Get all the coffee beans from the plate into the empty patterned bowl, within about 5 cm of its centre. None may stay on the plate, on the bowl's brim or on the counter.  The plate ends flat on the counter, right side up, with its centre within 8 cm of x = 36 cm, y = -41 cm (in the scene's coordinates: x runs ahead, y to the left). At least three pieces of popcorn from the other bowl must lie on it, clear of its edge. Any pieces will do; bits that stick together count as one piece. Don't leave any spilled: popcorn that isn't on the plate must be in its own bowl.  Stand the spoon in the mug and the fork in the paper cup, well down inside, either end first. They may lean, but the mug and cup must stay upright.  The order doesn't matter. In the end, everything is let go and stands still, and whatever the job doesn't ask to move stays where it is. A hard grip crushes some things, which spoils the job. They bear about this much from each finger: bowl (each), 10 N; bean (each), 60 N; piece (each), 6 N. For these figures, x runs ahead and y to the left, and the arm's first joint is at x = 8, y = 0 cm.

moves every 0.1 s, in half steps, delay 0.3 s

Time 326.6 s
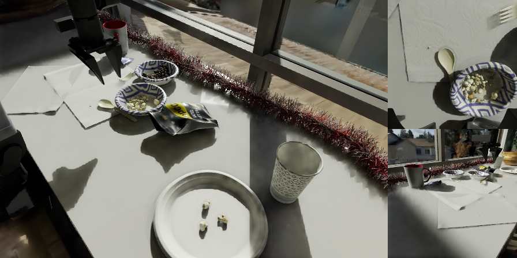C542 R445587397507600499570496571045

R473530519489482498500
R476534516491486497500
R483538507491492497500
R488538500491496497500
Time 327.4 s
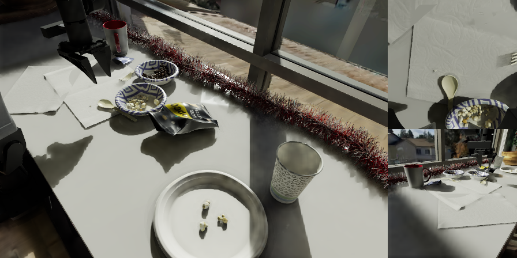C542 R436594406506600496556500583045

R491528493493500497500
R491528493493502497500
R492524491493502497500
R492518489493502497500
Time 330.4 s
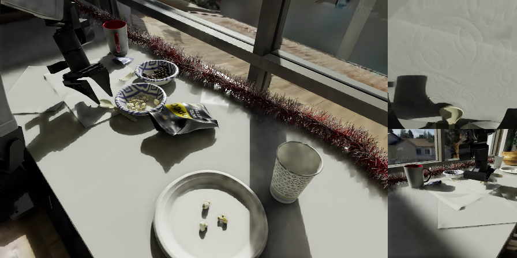C542 R435611405531593479555500584045

R500512500
R500510500
R500508498
R500506498
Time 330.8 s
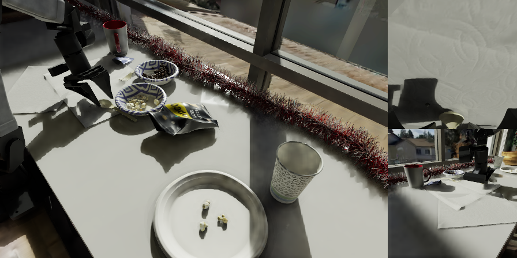C542 R435612405531593479555500584045

R500504500
hold
hold
hold
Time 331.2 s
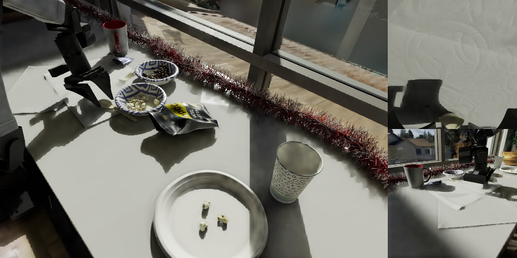C542 R435613405531593479555501584045

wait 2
R500498502500500500495
R500498502500500500495
R500498502500500500494
hold
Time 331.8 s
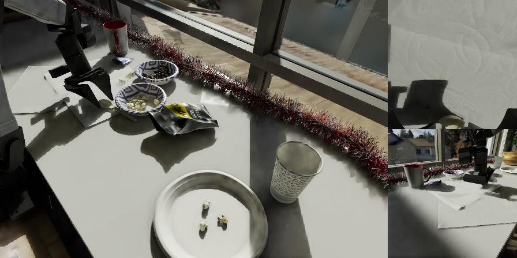C542 R435614405531593478555502584044

hold
hold
hold
hold
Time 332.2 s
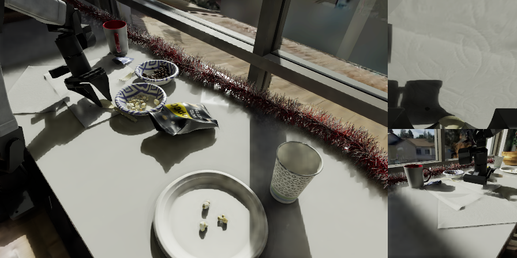C542 R435614405531592478555502584034

hold
R501498504502500500495
R501498504502500500495
R500498502502500500494
R500498502502500500495
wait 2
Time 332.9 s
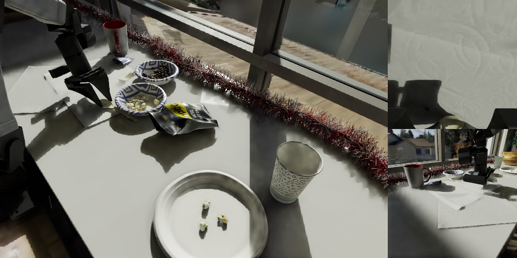C542 R435614405531593478555502584032

R500498500500500500505
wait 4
R501492508504502499500
R502486514506502499500
R499482508506512499500
R496484499502522500500
R492486487500534500500
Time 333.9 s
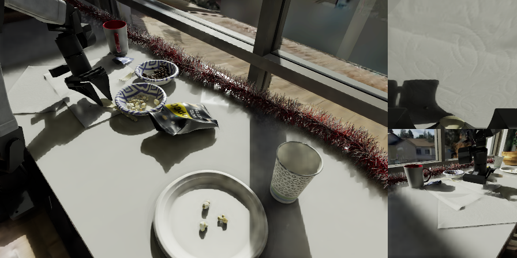C542 R435613406531593479555500584032

R489492484500544502500
R487482482501548504500
R487470484503550504500
R489456496509548505500
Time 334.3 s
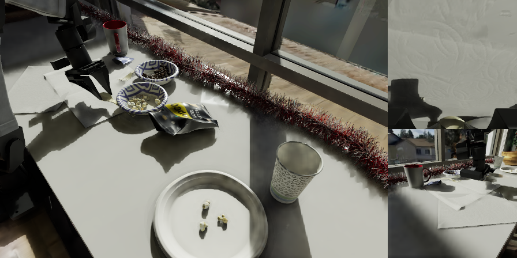C542 R435609407531593478562498578032

R489450506515544506500
R484448523526538510500
R480450536536532510500
R475456547543528513500
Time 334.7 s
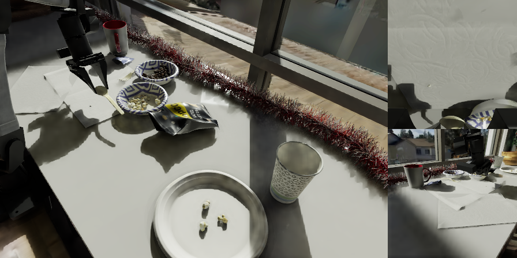C542 R434601405525593473577497563032

R474458549543528517500
R472454551547526517500
R472450553550526518500
R473450555552524518500
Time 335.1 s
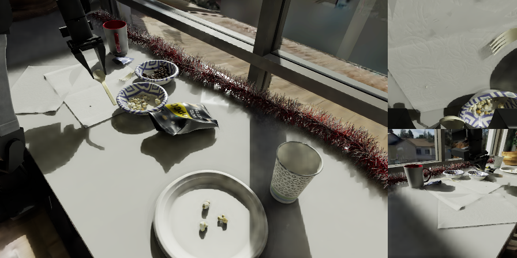C542 R432594412520597486586490550032

R473446557552524518500
R475444555549524516500
R475444555549524516500
R472450551548524519500
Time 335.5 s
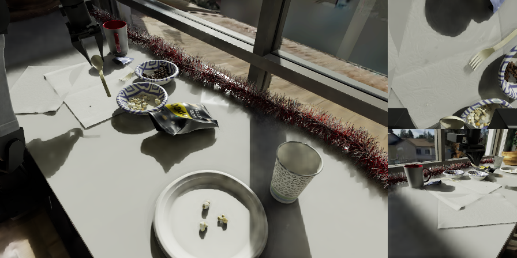C542 R429588422514599507591485537032

R471456545546524519500
R469454546544522519500
R469454544544522519500
R468460542542522519500
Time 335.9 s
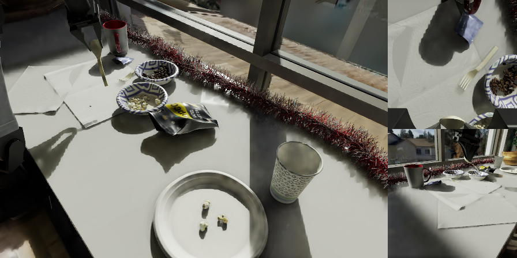C542 R426581434511594534596481521032

R468466540540520520500
R466472538536520520500
R464476538536518520500
R465478536534518519500
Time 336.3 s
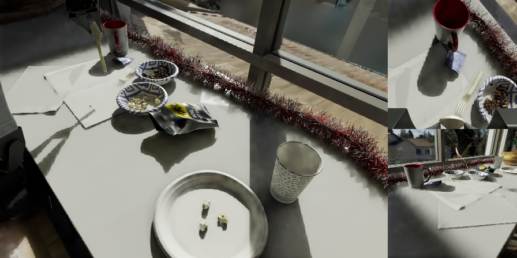C542 R425574444512583554598482506032

R468482528527516518500
R475486518523514516500
R480490511518512513500
R485494505514510512500
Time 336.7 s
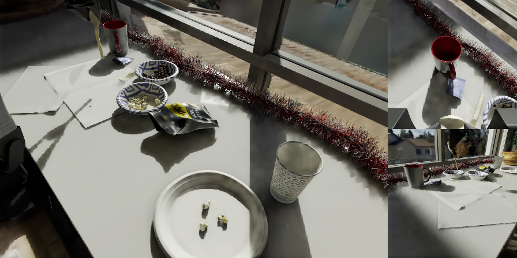C542 R421568455513568572599489492032

R486494502511510508500
R490494500509508507500
R492496499509508505500
R495498495507506505500
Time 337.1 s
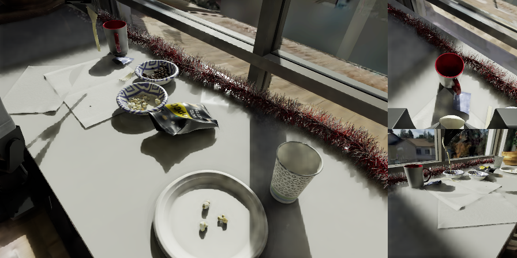C542 R419566459513561578599495487032

R495500493507506505500
R493500495507506503500
R493500493505506503500
R494502489
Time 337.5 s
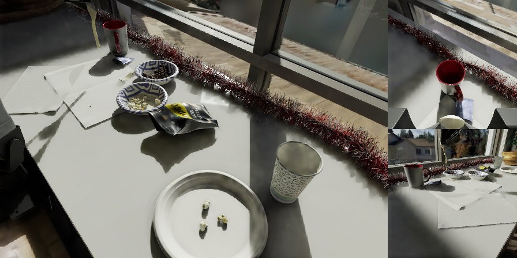C542 R418565462514557581599498484032

R498504486
R500504486
R498504486
R498504486
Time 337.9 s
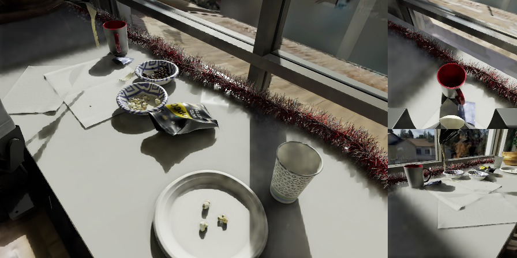C542 R418564463515555582598500482032

R498502488
R499498492
R499498496
hold
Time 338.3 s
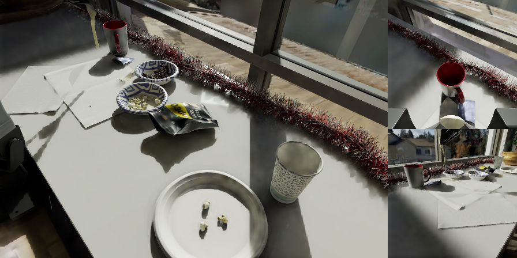C542 R418565461515555582598500481032

hold
hold
hold
hold
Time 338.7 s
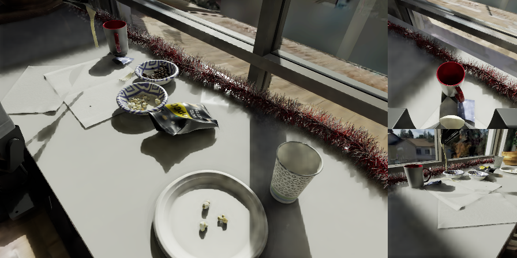C542 R418564461516555582598500481032

R502494512502500500500
R502488524504500499500
R506474550510500498500
R508460576514500498500
R511462579514500498500
R512474583510500498500
R513478589510500498500
R512482587510498498500
R512494587508498499500
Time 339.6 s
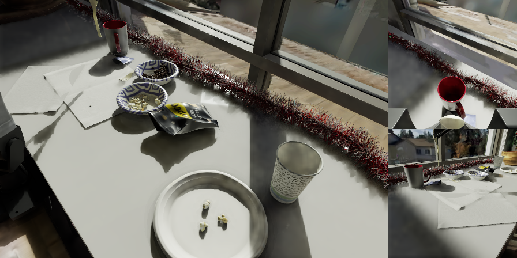C542 R418558469516549586598500481032

R513502593508498499500
R511508577506498499500
R510526573502498500500
R510536575502498500500
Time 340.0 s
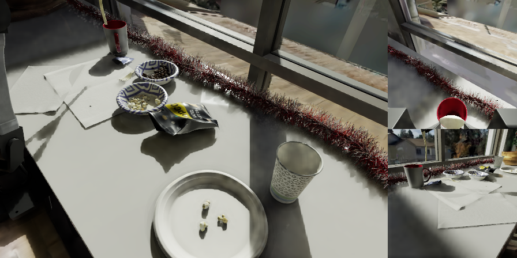C542 R421553482517542589598500482032

R509556567498498500500
R507582556492498501500
R505596544490498502500
R504594536490498502500
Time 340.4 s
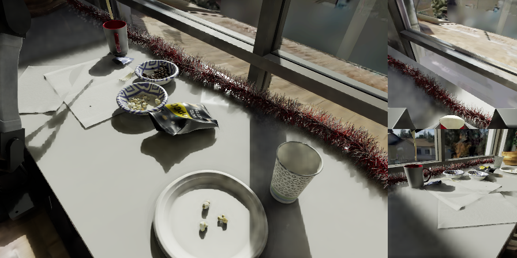C542 R423554493517538591598500482032

R502584522488498502500
R501592518484498503500
R501596520484498503500
R501598520484498503500
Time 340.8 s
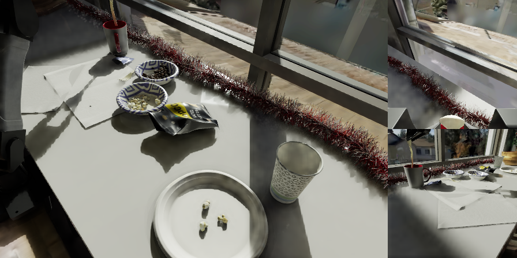C542 R423562498517539590598500482032

R501592516484498503500
R500586514486498502500
R500576514488498502500
R500572514488498502500
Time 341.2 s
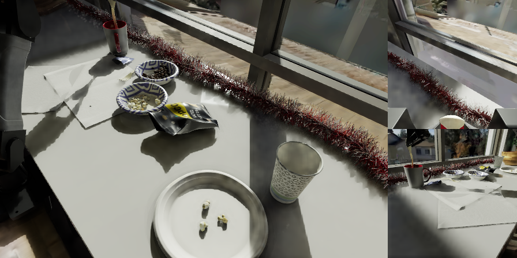C542 R424568499517542589598500482032

R500574514488498502500
R500572512488498502500
R500572512486498502500
R500572512486498502500
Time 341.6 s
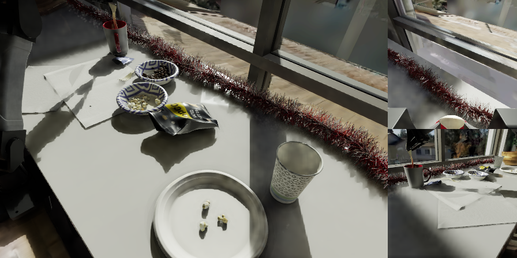C542 R424572500517543589598500482032

R500566512488498502500
R500556510490498502500
R499548508492498501500
R499548508492498501500
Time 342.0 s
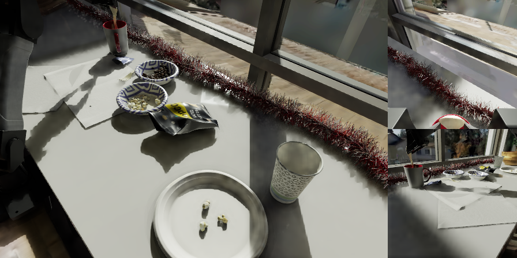C542 R424575500516545588598500482032

R499548508492498501500
R499548508492498501500
R499544506492498501500
R499536504492498501500
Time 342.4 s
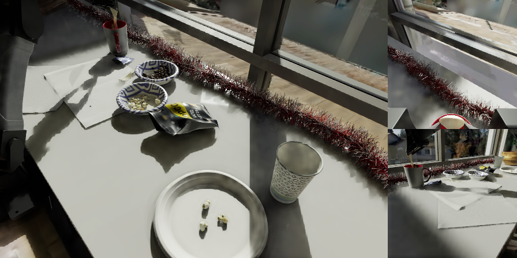C542 R424576501516545588598500482032

R498520502
hold
R498492498
R498490498
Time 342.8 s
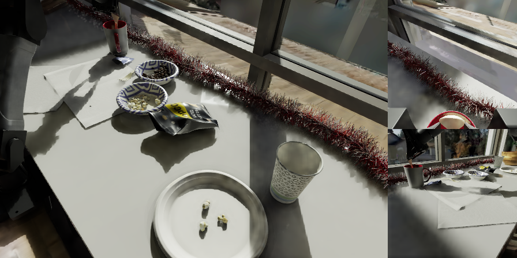C542 R424583502516549586598500482032

R500490498
R500490500
R498488502
R498488500
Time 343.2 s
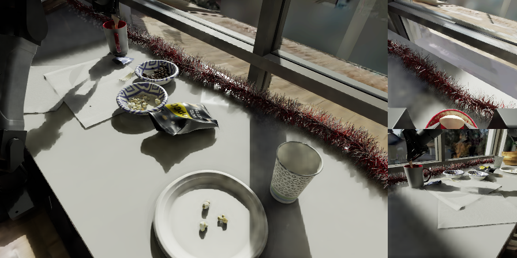C542 R424583501516550585598500482032

R500488502
R500488502
R498488502
R500488502504500499522
R500488502504500497522
R500488502502500498514
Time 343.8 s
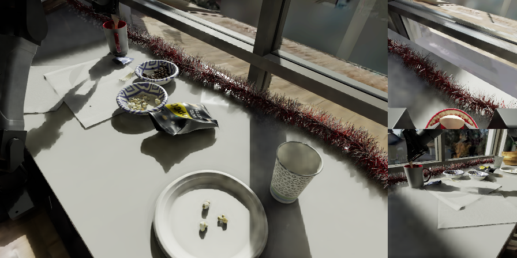C542 R424583501516550585598500482032

R500488502
R500488502
hold
R502504498
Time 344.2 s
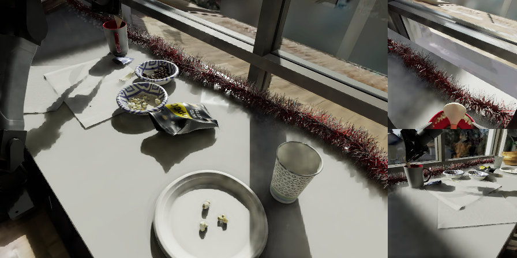C542 R424583501516549586598500482054

R502498498500502500500
R502494498
R501464496506500499500
R499432496512500498500
R497414484512500498500
R498404474512502498500
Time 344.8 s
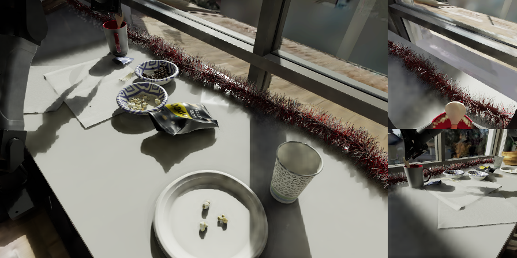C542 R424581502516549586598500482054

R491416445504502499500
R488424425496500501500
R489444433
R494468428490502502476
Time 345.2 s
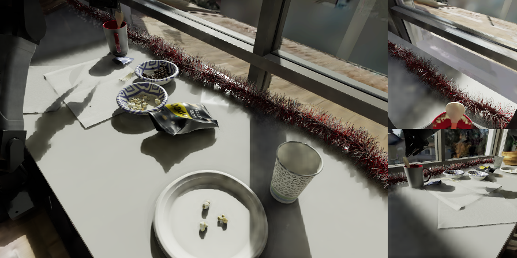C542 R423576500516548586598500482054

R497500417480506503476
R499516423476506504489
R513506429478512504509
R524498427478518504500
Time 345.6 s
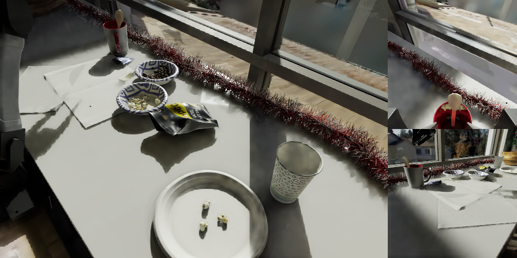C542 R421566489515551585598500482031

R537514429474524502500
R545520440474528502500
R548512458482526501500
R552522459478528500500
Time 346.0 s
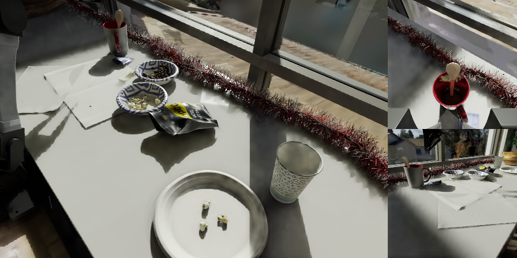C542 R420572478515566573598499481030

R553546451468532501500
R557566442460534503500
R561570441460536503500
R561568441462536502500
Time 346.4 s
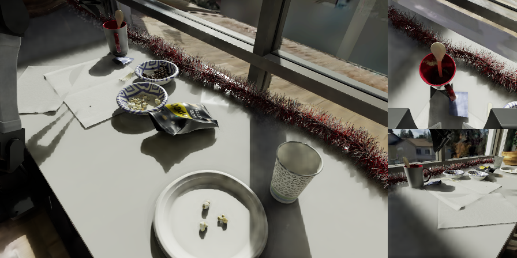C542 R424573468521576561596496472030

R559560442464536500500
R545542464478526500500
R540544473482522499500
R536546474484518499500
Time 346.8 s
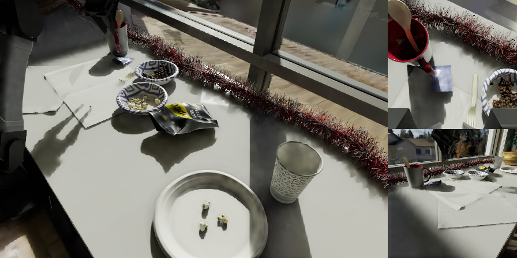C542 R431583457526589538592490461030

R536552472482516499500
R530550475482514501500
R528558475482512501500
R524560476484510503500
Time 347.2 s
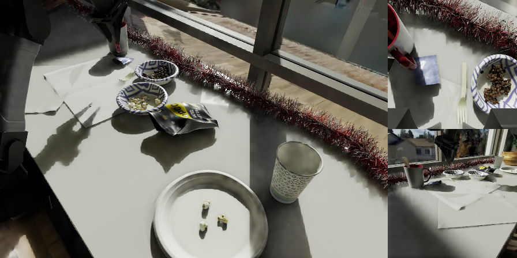C542 R435587453529592528588486455030

R523556478486510502500
R523548480488510502500
R522538484490508502500
R520538485490508502500
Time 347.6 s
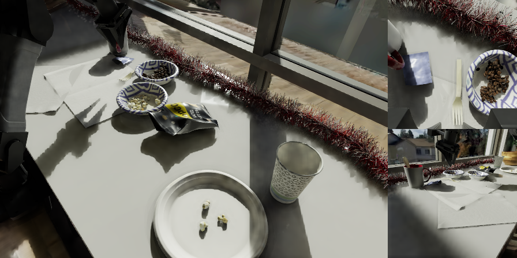C542 R438591451529593523587484454030

R518544485490506502500
R518548485490506502500
R515544483488506502500
R514532484490506502500
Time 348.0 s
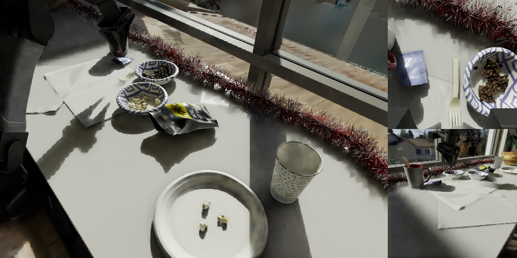C542 R439593450529593522587484453030

R512528486492504501500
R512528486492504501500
R512528486492504501500
R512526486492504501500
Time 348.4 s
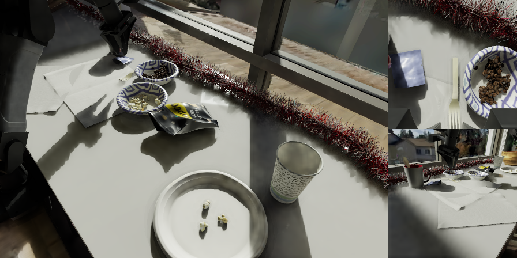C542 R440595450529594520586484452030

R510522488494504499500
R507516495
R501510496
R500504500
hold
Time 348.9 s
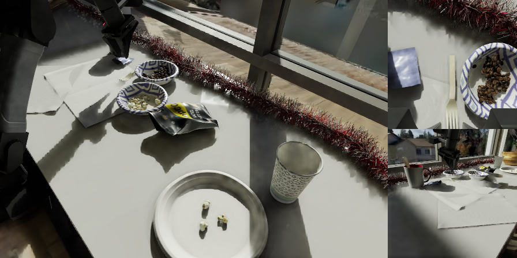C542 R441598448529594518586483452030

hold
hold
hold
hold
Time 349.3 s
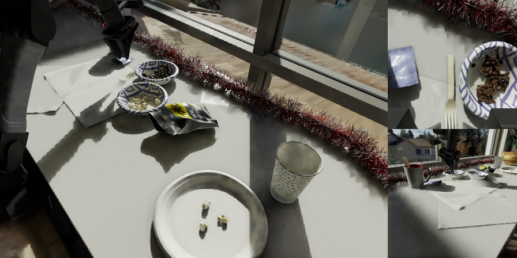C542 R441598448529594517586482452030

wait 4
R504500501502496502500
R508500501503492504500
R516500499507480505500
R526496500511468508500
R532488495514458510500
R534468498522450509500
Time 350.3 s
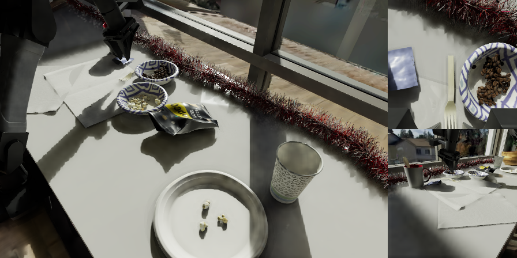C542 R442600449530594518586482452030

R533452503528446508500
R529444505530442509500
R532450511528440510500
R533458517530440509500
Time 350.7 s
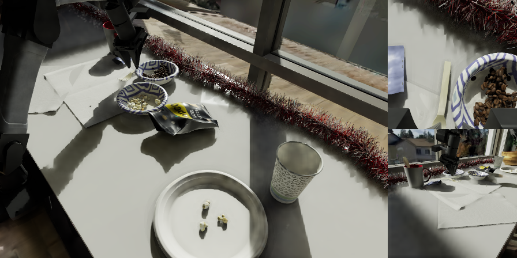C542 R449607448522594524593487466030

R532460519532440507500
R532460521532438507500
R528468522532440507500
R527474526529442505500
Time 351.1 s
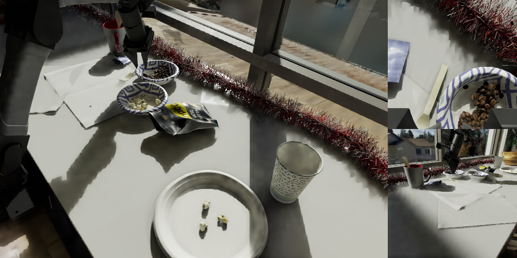C542 R456606448508593537599496488030

R518482523523454504500
R512486524521460505500
R508484525521466503500
R510480525520472501500
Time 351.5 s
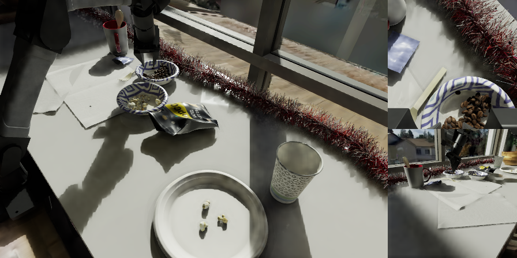C542 R462605449492588547599501514030

R512480522518474501500
R511480518516478501500
R511482518516480501500
R511482516516480501500
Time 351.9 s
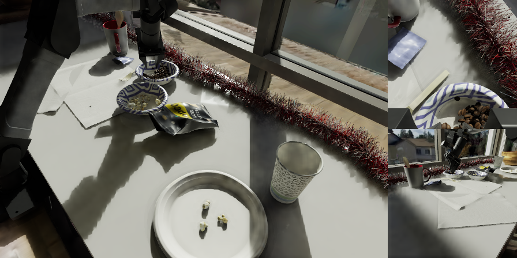C542 R463607450485585550597503525030

R509478515514484500500
R508476513514488498500
R506472511512492498500
R504472512510494498500
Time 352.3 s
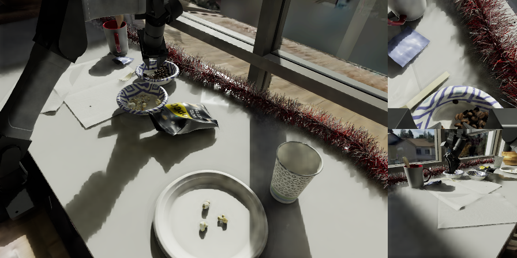C542 R464609452479583551594504533030

R506472511510496498500
R506474509510496498500
R505480507508496499500
R503486504
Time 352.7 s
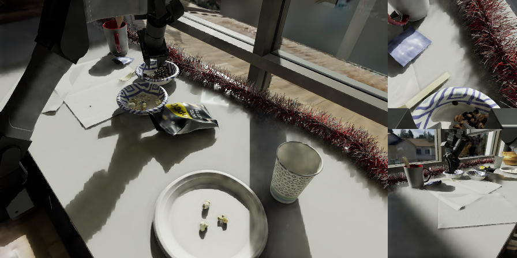C542 R465608452477583552593503535030

R501488504
R498496500
hold
hold
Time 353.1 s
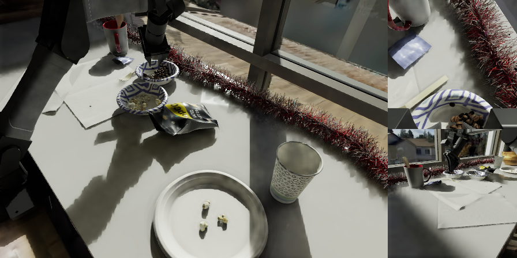C542 R465606453477581554593501537030

R498502502500502500488
R497508507500502500488
R494518513
R491526518
R490532512
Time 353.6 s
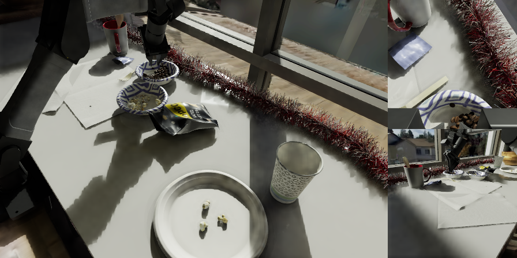C542 R465606453477580555593501537018

R485540509493502505500
R481546507491502506500
R479548509491502506500
R481544509493502505500
